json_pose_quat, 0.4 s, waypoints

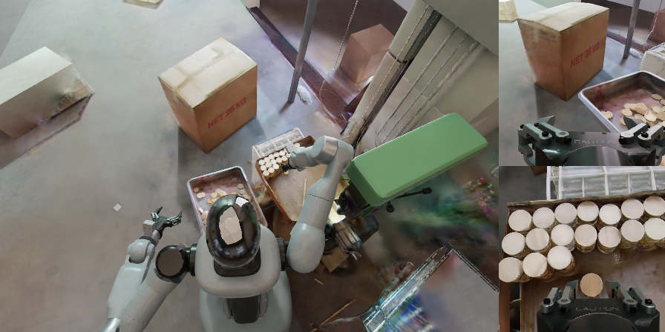R 540 -270 666, 26 10 -96, 35 -94 0, 42. L 299 331 784, 79 -20 -58, -24 -97 0, 101. Camera -144 -34 2044, 46 -2 -89, -5 -100 -1
{"right": {"position": [0.540, -0.270, 0.666], "rotation": [0.024, -0.975, -0.174, -0.137], "gripper": 0.042}, "left": {"position": [0.299, 0.331, 0.784], "rotation": [0.057, 0.883, -0.107, 0.453], "gripper": 0.101}}

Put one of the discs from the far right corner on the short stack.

{"right": {"position": [0.538, -0.269, 0.691], "rotation": [0.024, -0.975, -0.174, -0.135], "gripper": 0.041}}
